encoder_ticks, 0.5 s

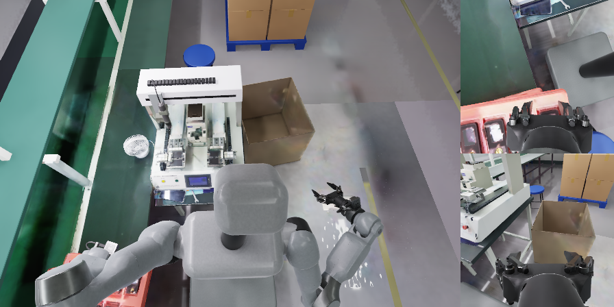R joints 82 -73 -86 116 5 -30 -79, 294 -446 240, 74 33 -59, 39 -92 -2, 89. L joints 33 72 75 -140 -54 2 24, -28 426 276, 13 -7 -99, -30 -95 2, 56. Camera -135 4 1462, 46 -1 -89, -3 -100 -1
2985,1220,1069,3370,2107,1705,1151,89,2424,2866,2899,452,1436,2076,2322,56

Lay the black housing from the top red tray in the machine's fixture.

2985,1220,1069,3370,2107,1705,1151,89,2397,2905,3110,500,1499,1947,2284,54
